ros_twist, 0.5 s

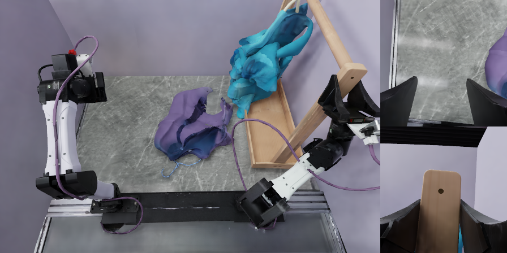R 188 -403 560, 52 7 85, 1 -100 7, 49. L 325 348 332, 68 6 -73, 10 -100 0, 71. Camera -186 3 956, 52 -2 -86, -2 -100 1

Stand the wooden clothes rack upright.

right_twist: {linear: {x: 0.000, y: -0.013, z: -0.002}, angular: {x: 0.03, y: 0.00, z: 0.00}}
right_gripper: {position: 0.006}
left_twist: {linear: {x: 0.000, y: 0.000, z: 0.000}, angular: {x: 0.00, y: 0.00, z: 0.00}}
left_gripper: {position: 0.072}
